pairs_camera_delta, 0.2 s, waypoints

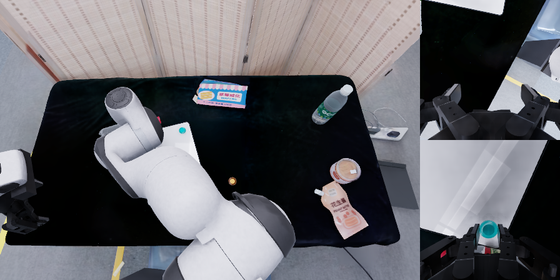R -251 -3 876, -7 32 95, -83 50 -23, 27. L -405 149 539, 2 41 91, 44 81 -38, 85. Camera 859, -1 -39 -92

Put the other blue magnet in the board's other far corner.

R: position x=-7 y=-4 z=+19 rotation rx=+0.1 ry=+1.7 rz=+1.5 grip=-26 | L: position x=+0 y=+0 z=+0 rotation rx=+0.0 ry=+0.0 rz=-0.1
